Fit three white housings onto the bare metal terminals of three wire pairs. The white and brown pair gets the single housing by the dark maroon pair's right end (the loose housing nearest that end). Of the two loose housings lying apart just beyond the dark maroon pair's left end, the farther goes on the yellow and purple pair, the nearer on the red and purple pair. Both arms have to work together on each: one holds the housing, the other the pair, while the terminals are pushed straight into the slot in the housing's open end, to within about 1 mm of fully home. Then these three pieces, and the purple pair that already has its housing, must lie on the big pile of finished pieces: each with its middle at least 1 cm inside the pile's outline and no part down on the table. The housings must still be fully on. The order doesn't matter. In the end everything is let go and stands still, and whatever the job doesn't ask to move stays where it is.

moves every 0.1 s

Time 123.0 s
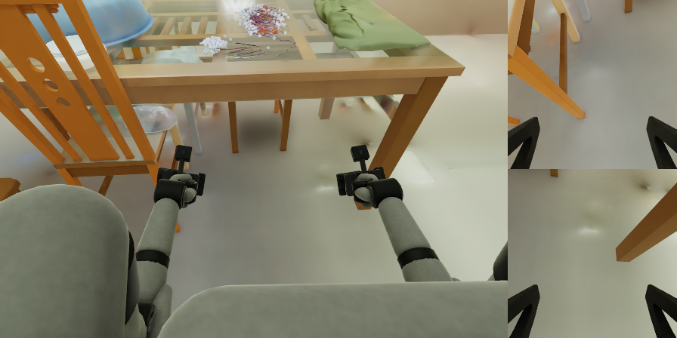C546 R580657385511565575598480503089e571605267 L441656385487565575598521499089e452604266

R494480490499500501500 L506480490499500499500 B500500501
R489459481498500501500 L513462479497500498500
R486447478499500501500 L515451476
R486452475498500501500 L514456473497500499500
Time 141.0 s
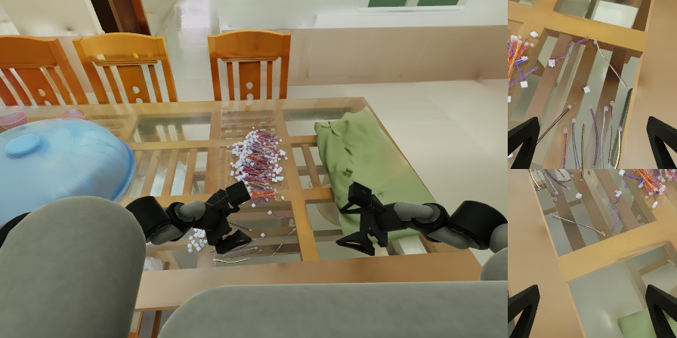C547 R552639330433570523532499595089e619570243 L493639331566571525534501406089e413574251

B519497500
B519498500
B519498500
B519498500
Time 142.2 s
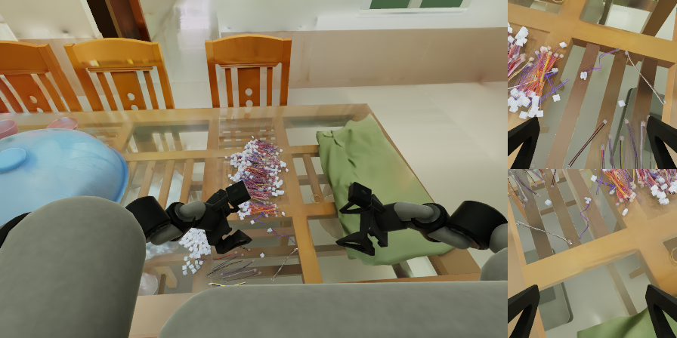C547 R552635331433570523532499595089e619566245 L493635333566571525534501406089e413570253

B519497500
B519497500
B519498500
B519498500
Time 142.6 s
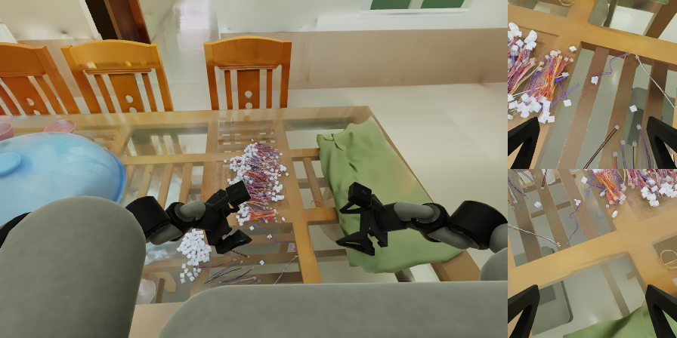C547 R553633334433570523532499595089e620564247 L495633336566571524534501406089e414568256

B519498500
B519498500
B519498500
B520498500
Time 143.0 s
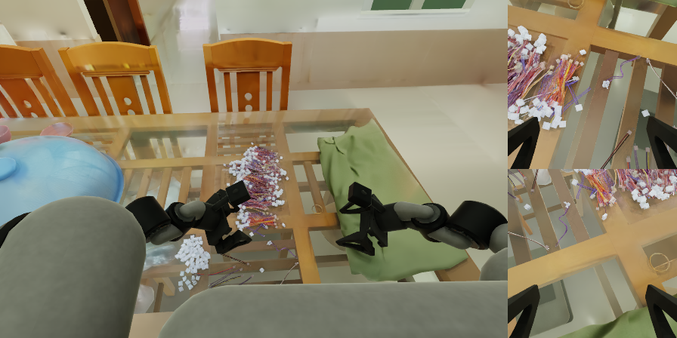C547 R552637332433570523532499595089e619567245 L493637333566571524534501406089e413571254

B520498500
B520498500
B519498500
B519498500
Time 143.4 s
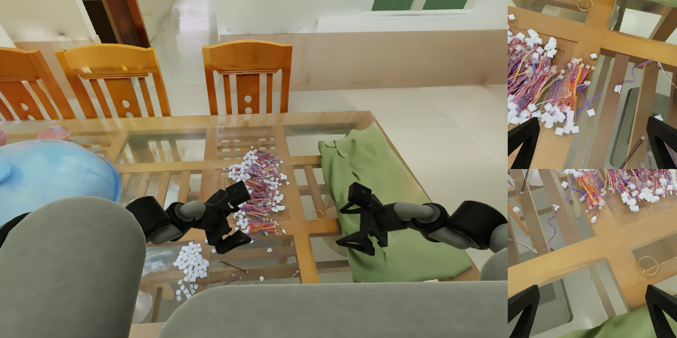C546 R552636329433570523532499595089e619567243 L493636331566571525534501406089e413570251

B519497500
B514498500
B509498500
hold
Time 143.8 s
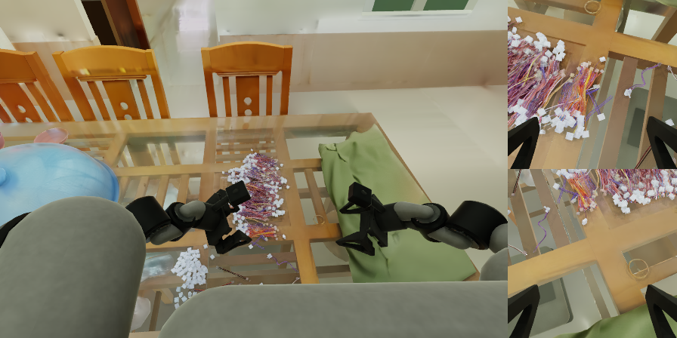C546 R552636329433570523532499595089e619566243 L493636331566571525534501406089e413570251

hold
hold
hold
L502502495500508500460
L503505491500515500460
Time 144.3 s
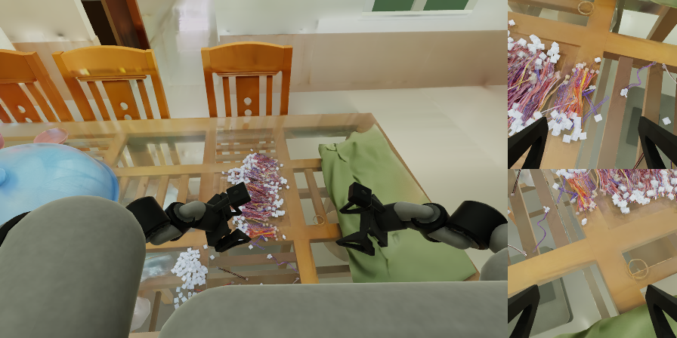C546 R552636329433570523532499595089e619566243 L494637329568571519527500404064e413570251

L502507490500518500460
L504505491500518499470
L505505490500518499486
L507504490501518499500e505502510
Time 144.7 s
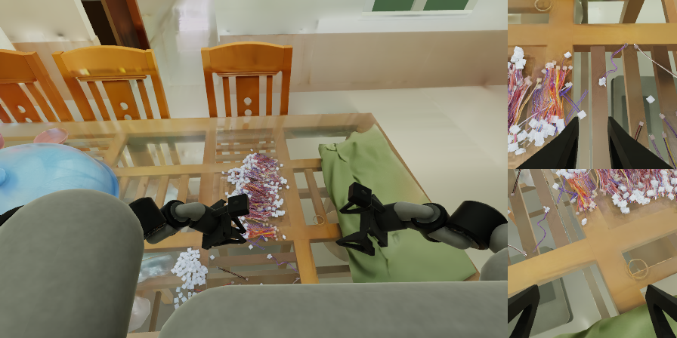C546 R552636329433570523532499595089e619566243 L494640325570571503505499400024e414570253

L506505491501519500500e506503511
L506504493501519500500
L507503494501518499500
L508504491501518499500
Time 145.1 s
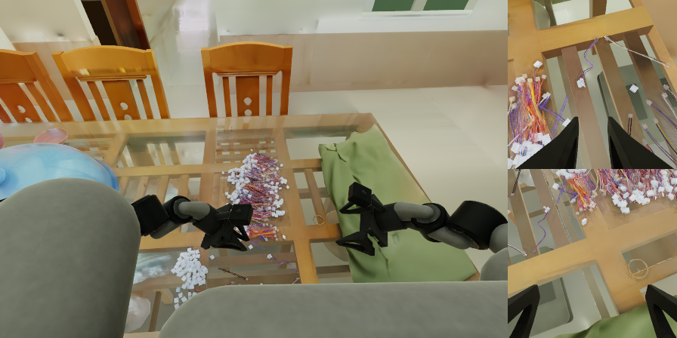C546 R552636329433570523532500595089e619566243 L495643320568571482476499403024e417572257

L507505490500519499500
L507504491500519499500
L507504492501518499500
L508504491501518499500
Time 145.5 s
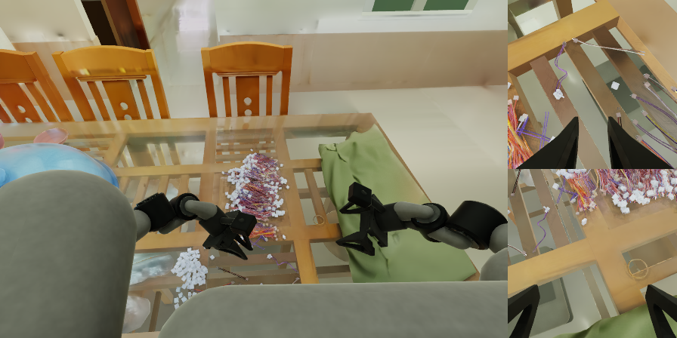C546 R552636329433570523532500595089e619566243 L496646315561571465451499413024e421576261

L508505490501519499500
L508505491501519499500
L508505491500519499500
L507504491500519499500e514499521
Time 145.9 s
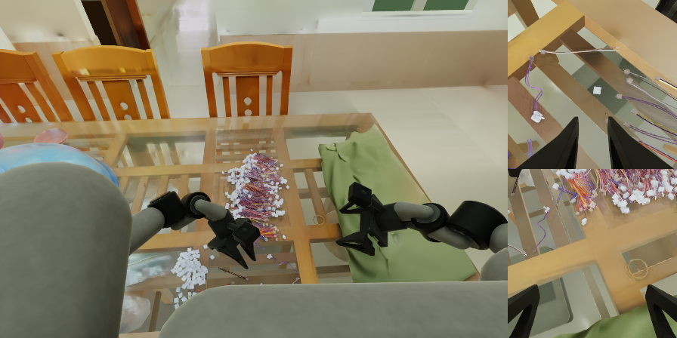C546 R552636329433570523532500595089e619566243 L498649310550570449430499429024e426580266

L509506492501512499500e509495518
L508507496502506500500
L507507497502503500500
L508506494
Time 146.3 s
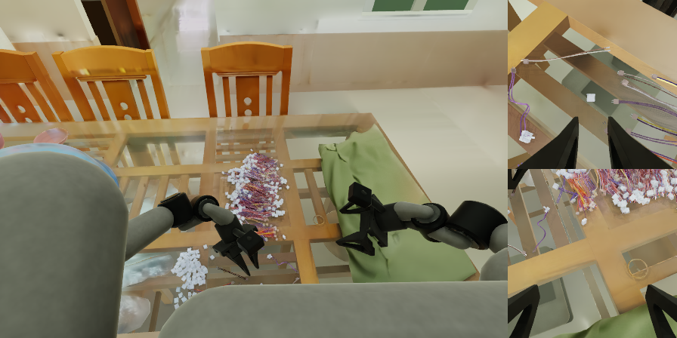C546 R552636329433570523532500595089e619566243 L499652308545571446424499436024e428579270

L508505494500502499500e503495509
L507505496e503493511
L505504497500502500500
L506500503502502499500
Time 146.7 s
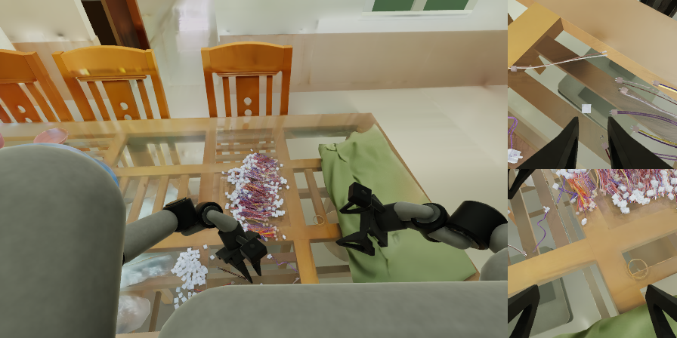C546 R552636329433570523532500595089e619566243 L500655305544571444422498437024e429578272

L507501499501502499500
L505502499
L504500499e502497505
L503499500e501496505
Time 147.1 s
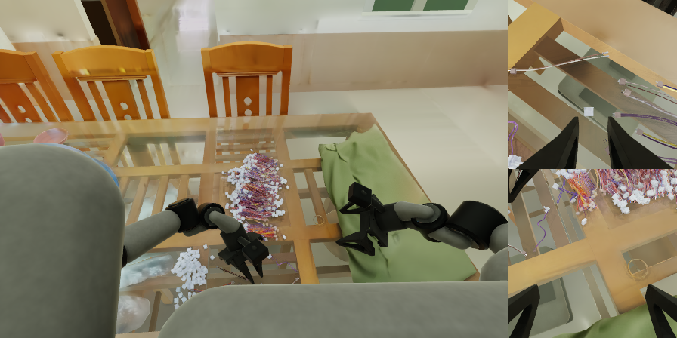C546 R552636329433570523532500595089e619566243 L502656304543571444421498438024e430578272

L503498501
L502498503
L503498502
L503498502
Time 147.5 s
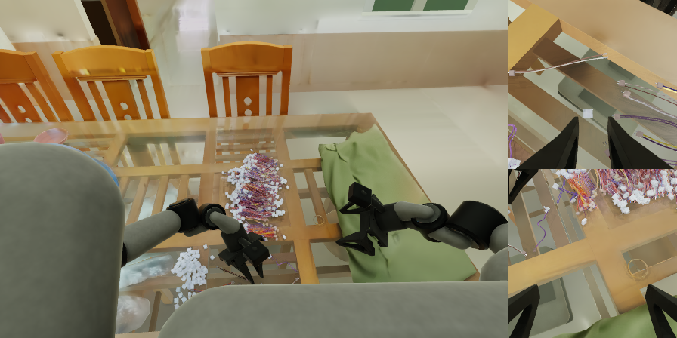C546 R552636329433570523532500595089e619566243 L502656304543571444421498438024e430578273

L502498502
L501499501
hold
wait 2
L502502499
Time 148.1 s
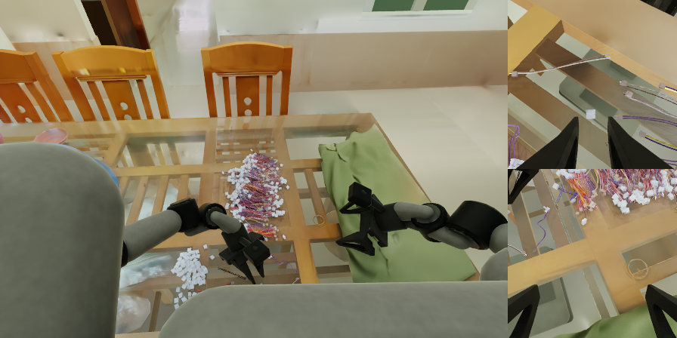C546 R552636329433570523532500595089e619566243 L502656305543571444421499438024e430578273

L505504497
L505504496
L504506496
L502508497
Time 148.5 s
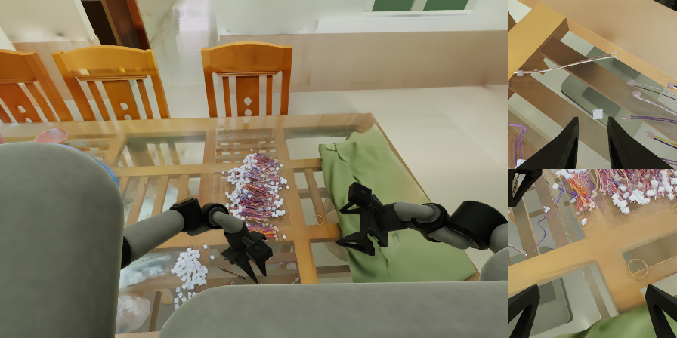C546 R552636329433570523532500595089e619566243 L504657305543571445421500438024e431579273

L501506496e503497504
L501505496500501499500e502496505
L500506496
L501503500
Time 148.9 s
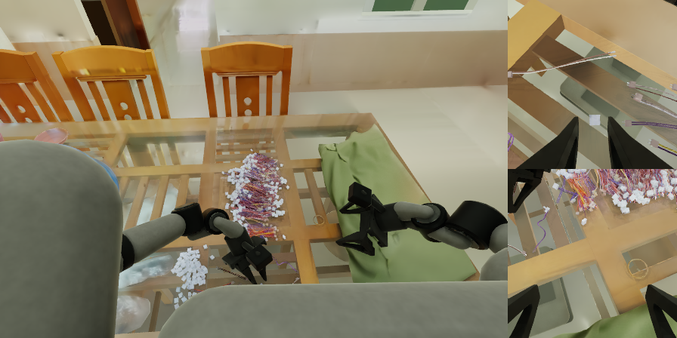C546 R552636329433570523532500595089e619566243 L504660304544570444421500439024e432579274

hold
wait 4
L500501498
L500503497
L500503498
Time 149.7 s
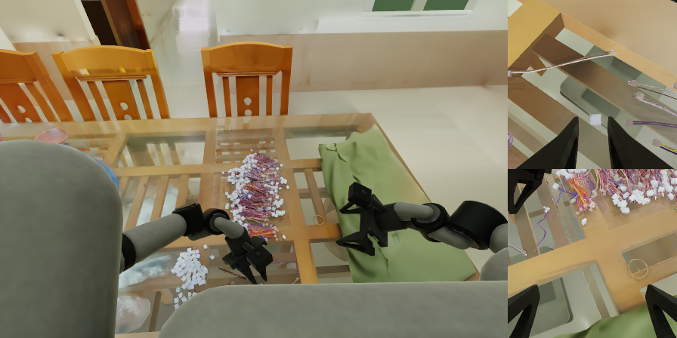C546 R552636329433570523532500595089e619566243 L504661304543571444421500439024e433579275

hold
hold
hold
R500499500500500500494 L501498500
R500499500500500500494 L501497500
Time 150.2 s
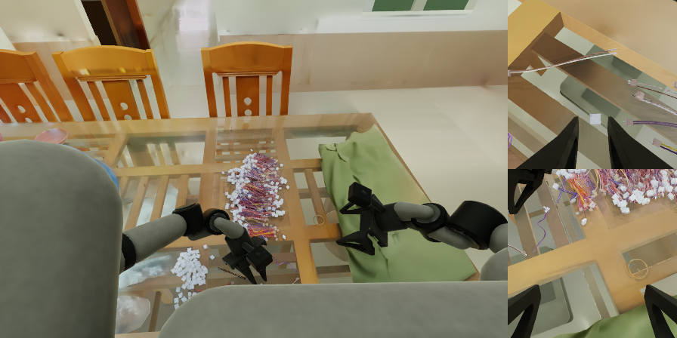C546 R552636329433570523532500595085e619566243 L504661304543571444421500439024e433579275

R495502496499494500488 L500498499500500501494
R491505492499488500488 L500498499500500501494
R490504493501485499488 L500499499500500500488
R490502497502486500488 L499500498500500500490
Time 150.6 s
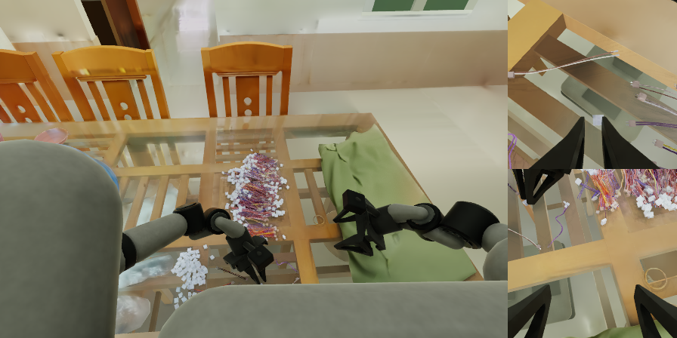C546 R548638325430571510516501599067e619567246 L505660304543571445421500439010e433579275

R489503495501486500488 L499500498500500500492
R490504495501486500488e495507509 L499500499500500500495
R488503495501486500488
R489503496501486500488
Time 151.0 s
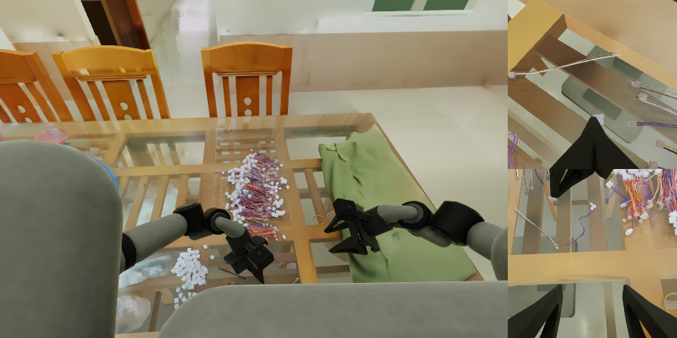C546 R545641322430571498498501600050e617570248 L505660304543571445421501439000e433579275

R488503496501486501488 L496485502500498500500
R488504494501486501488 L493471505500496500500e482476502
R493502498501491500488 L492478506500496501500e487480503
R493502498501491500488 L484490516501490502500
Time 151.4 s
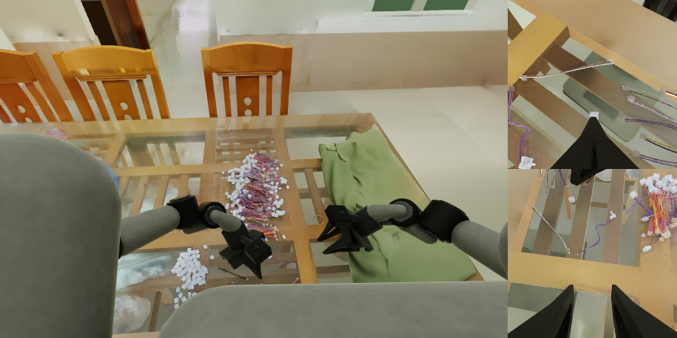C546 R540643319431571485479501598029e613575251 L503653306546571447424501435000e428573274

R491504495501488500488 L481495519500484500500
R487505492500486500490 L475497518499481500500
R487505493501486500494 L474498519499481501500
R488504495501486500500 L477497518499481500500
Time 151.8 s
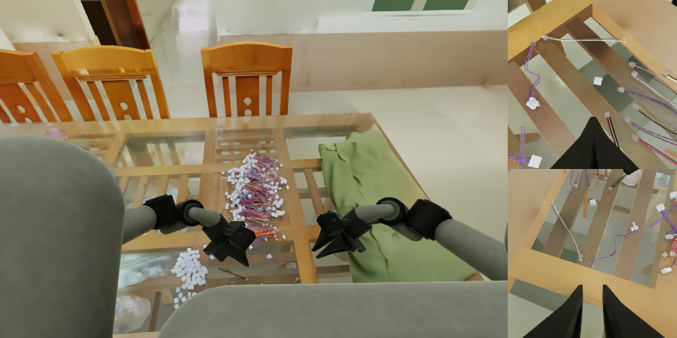C546 R536645315435571472461501592016e610579254 L495652313558571460442501419000e422568271

R489505494501485500500 L478496519500481500500
R488505494501485500500 L476497519500481500500
R487505495501486500500 L476497519499481500500
R487504494501486500500e491501519 L476497519499481501500
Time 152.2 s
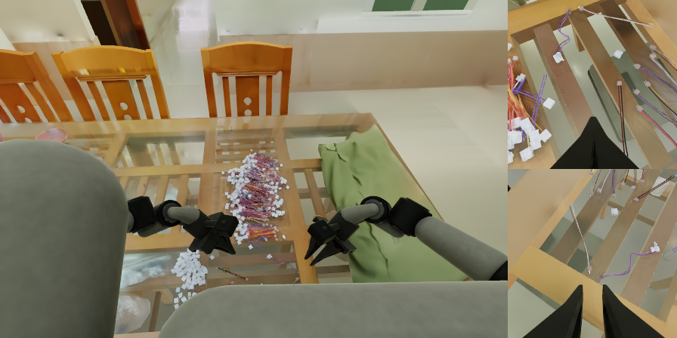C546 R531648311442570459442501582016e605583259 L486651320566571476465501406000e418564267

R487504494501486500500e492497522 L477496519500482501500
R490505496501485500500 L477496520500481500500
R489506496501485500500 L476497520500481500500
R486511492501490500500 L479498516500484500500
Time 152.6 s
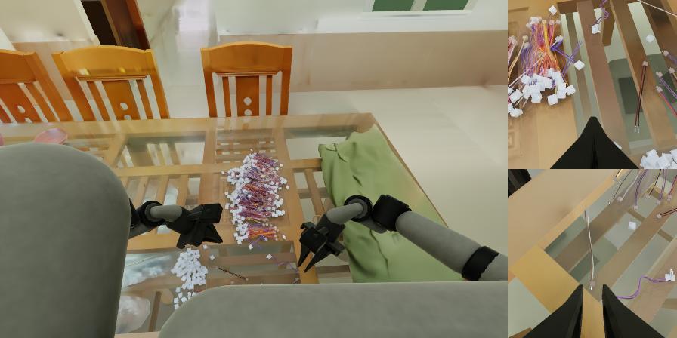C546 R527651309451571449428500569016e601583265 L477650327570571493490501401000e415560265

R485514488501495500500e494498511 L483497513500487500500
R489515489500498500500e497494511 L487497511500490500500
R494511495501498500500 L489497509500492500500
R499504504 L494498506500495500500
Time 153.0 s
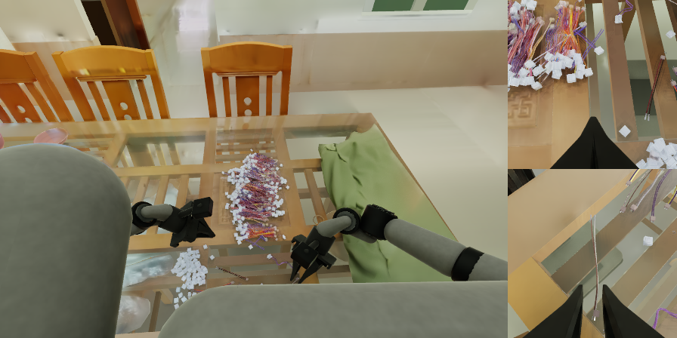C546 R524657303454570446425501566016e599583268 L473649330571571502502501400000e414558263

R496500502 L494498506499495500500
R498500502e501493508 L493497507500493500500
R498500501e501491509 L491497508500493500500
R500498503 L491498507500494500500
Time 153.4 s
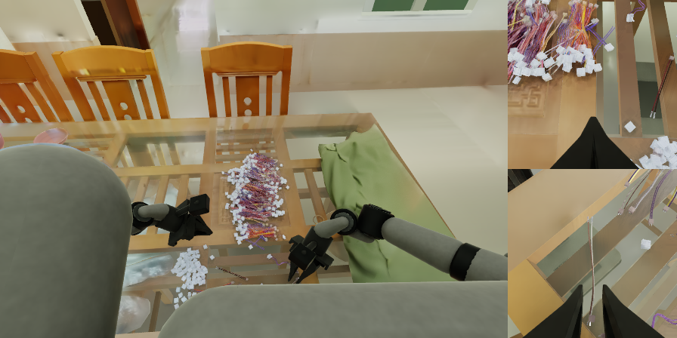C546 R523657303454570446424500565016e599582269 L471649332570571506508501400000e413558263

R500498503 L492499507500494500500
L491499507500494500500
R499499499 L491498506500495500500
Re501493506 L494498505500496500500
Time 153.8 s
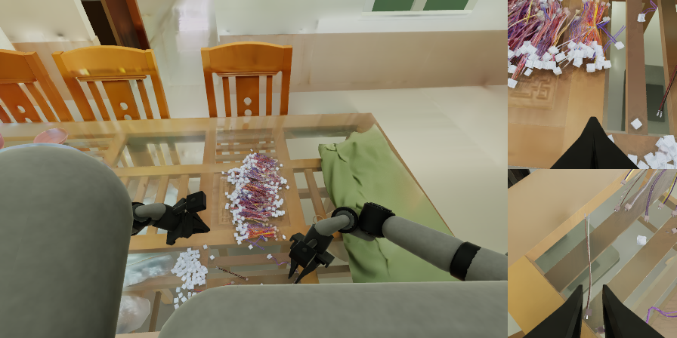C546 R523657304453571447425500566016e599582270 L469649334570570511515501401000e413557262

Re501493506 L496499503
R501499502 L497499502
L498499502
L498499502
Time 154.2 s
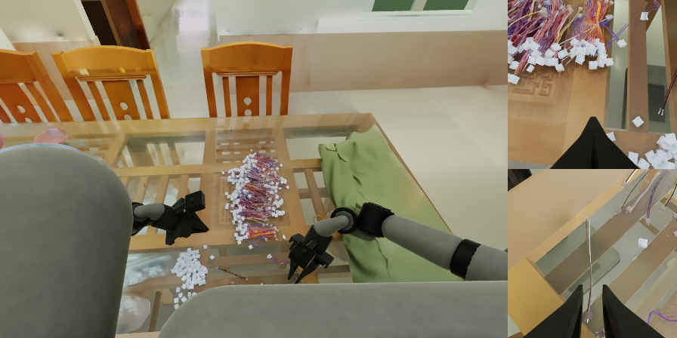C546 R523657304454571446424500565016e599581271 L468649334570571512516501401000e413557262

L498499502
hold
hold
hold
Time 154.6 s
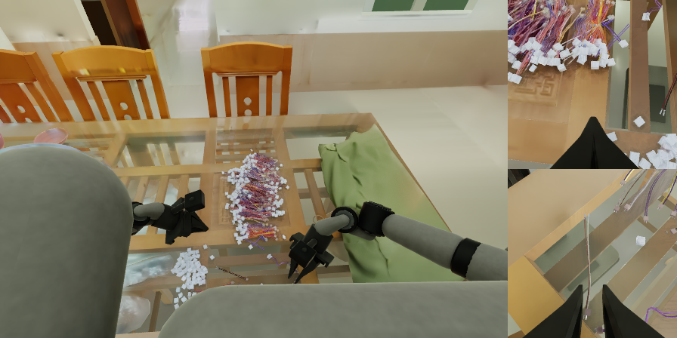C546 R523657305453571447425499566016e599580271 L468648335570570512517501401000e413557262

hold
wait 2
L509500493500509500524
L517501486500517500524
L523501483500521500516
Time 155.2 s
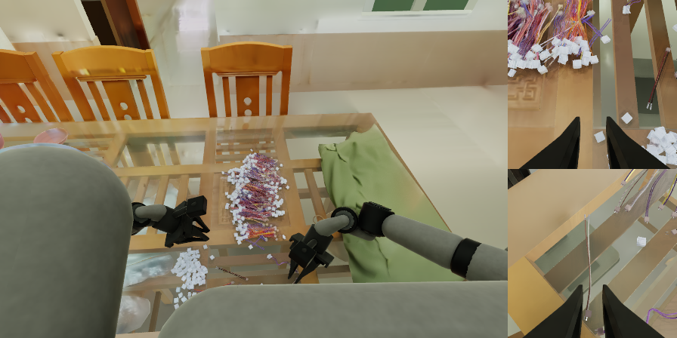C546 R523657304453571447425500566016e599580271 L470650330570572502503499400022e413558263

L528499484501521499500
L526499485501521499500
L525501483500521499500
L526501481500521499500
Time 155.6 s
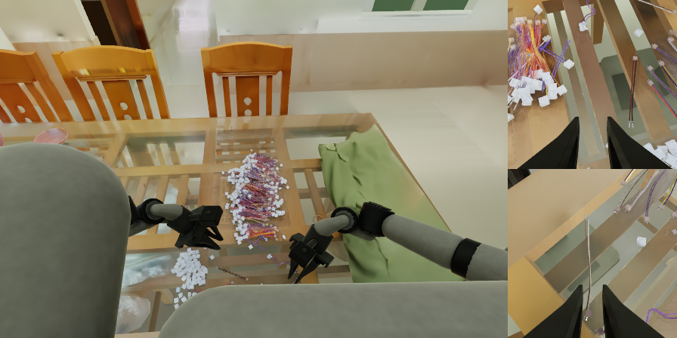C546 R523657304453571447425500566016e599580271 L479651324568572483476500403022e416562266

L527500482500521499500
L526500483500521499500
L525500483500521499500
L526500482500522499500
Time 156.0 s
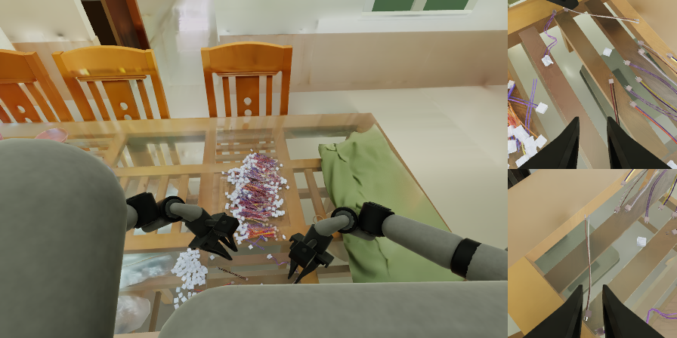C546 R523657304453571447425500566016e599580271 L488651317560571464450499414022e420567270

L525501482501522499500
L526500483501521499500
L525500483500520499500
L517499490500513499500
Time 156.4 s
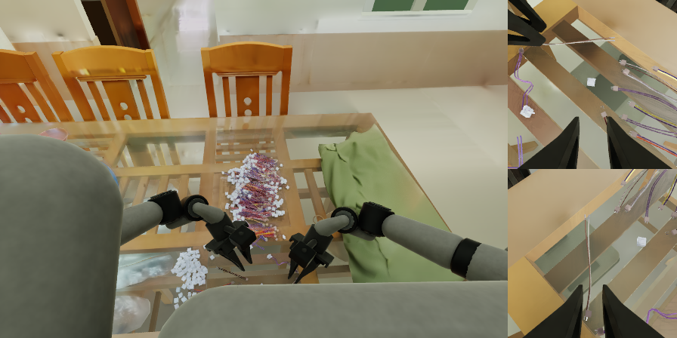C546 R523657304453571447425500566016e599580271 L495652311550571450431499428022e425571273

L512503492501508500500
L509508491501506500500
L508509488500505500500
L510506490500504499500
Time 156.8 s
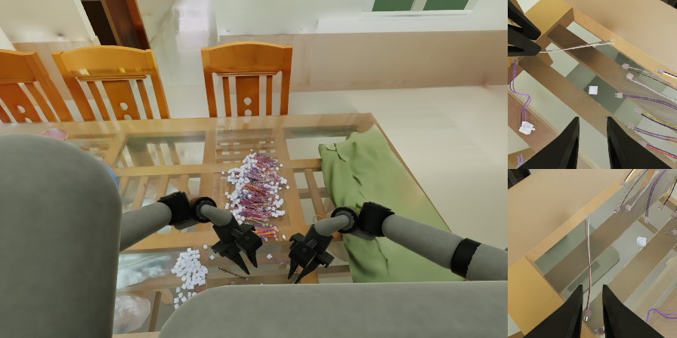C546 R523657304453571447425500566016e599580271 L499654309547572448426500433022e428573275

L509506490500504500500
L508505491500504500500
L508504493500503499500
L507505493500503499500
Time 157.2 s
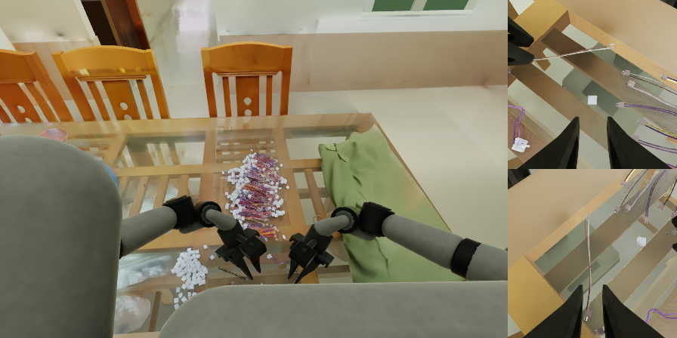C546 R523657304453571447425500566016e599580271 L500656307545572447424500435022e429575275

L507505492500503500500
L506503493500503500500
L505501496
L504500498
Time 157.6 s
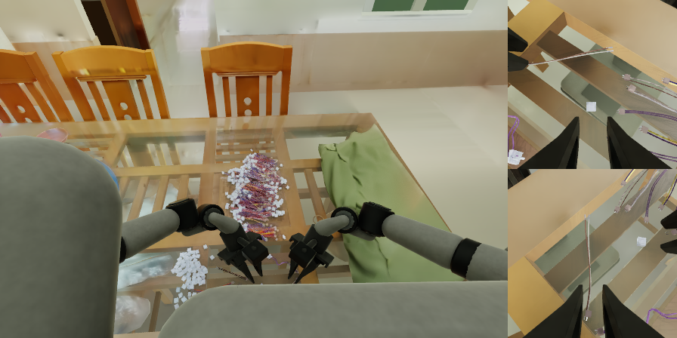C546 R523657304453571447425500566016e599580271 L502658306544571446423500436022e430576275

L503500498
L502500498
L502500498
L502499498
L502499498
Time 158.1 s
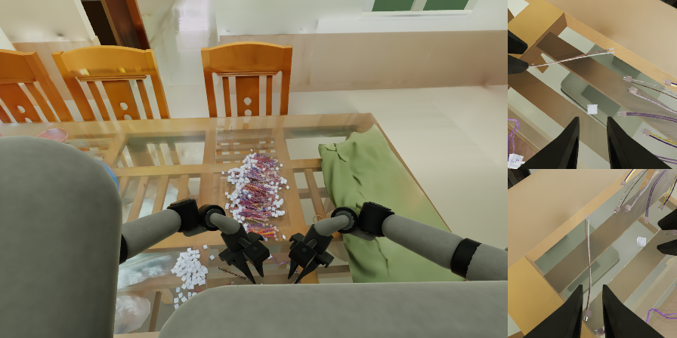C546 R523657304453571447425500566016e599580271 L502658305544571446422500437022e430576275

hold
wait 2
L502501498
L504503496
L505503496
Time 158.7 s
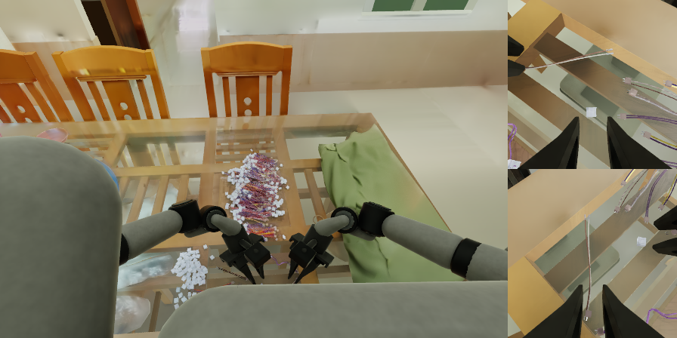C546 R523657304453571447425500566016e599580271 L503659304543572445422499438022e431576275

L505503495
L505504496
L503505497
L503505499
